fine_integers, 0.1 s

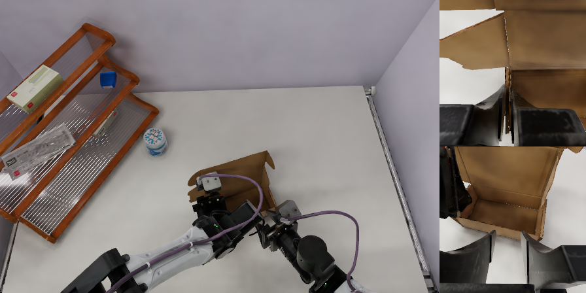R 280 -118 82, 83 50 -26, 51 -86 -1, 43. L 317 22 44, 74 21 -64, 27 -96 0, 8. Camera 58 13 918, 46 -3 -89, -4 -100 1
28027,-11781,8205,-21783,-5954,-16734,4298,31681,2228,4367,-27169,-3773,-12803,780

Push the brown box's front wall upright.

28318,-11856,8726,-21845,-5882,-16849,4446,31212,2141,4180,-27281,-3509,-12596,0
